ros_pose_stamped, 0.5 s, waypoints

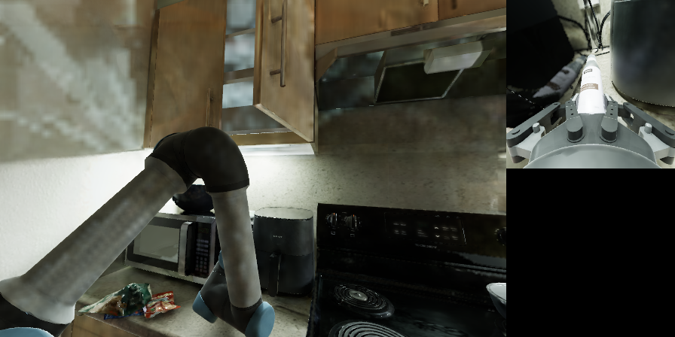R 669 63 36, 75 31 -59, 24 -95 -20, 49. Camera -92 -301 420, 93 37 7, 37 -93 4
pose: {position: {x: 0.6693, y: 0.0626, z: 0.0357}, orientation: {x: -0.888, y: -0.063, z: -0.431, w: 0.145}}
gripper: {position: 0.0488}

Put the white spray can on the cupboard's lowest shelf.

pose: {position: {x: 0.6103, y: 0.0480, z: 0.0786}, orientation: {x: -0.888, y: -0.063, z: -0.431, w: 0.146}}
gripper: {position: 0.0083}
